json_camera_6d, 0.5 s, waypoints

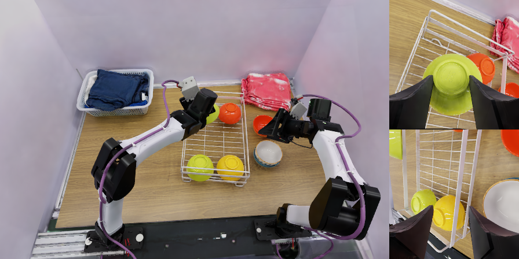R 273 11 846, -55 -15 82, 75 34 56, 50. L 27 -97 893, 1 -52 85, 90 -36 -23, 52. Camera 896, 0 -56 -83
{"right": {"position": [0.273, 0.011, 0.846], "rotation": [0.360, -0.930, 0.074, 0.755, 0.337, 0.563], "gripper": 0.050}, "left": {"position": [0.027, -0.097, 0.893], "rotation": [-0.429, -0.772, -0.470, 0.903, -0.361, -0.231], "gripper": 0.052}}

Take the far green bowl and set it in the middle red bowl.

{"right": {"position": [0.193, -0.019, 0.819], "rotation": [0.513, -0.824, 0.241, 0.431, 0.489, 0.758], "gripper": 0.050}, "left": {"position": [0.007, -0.103, 0.812], "rotation": [-0.800, -0.547, -0.246, 0.560, -0.535, -0.633], "gripper": 0.011}}
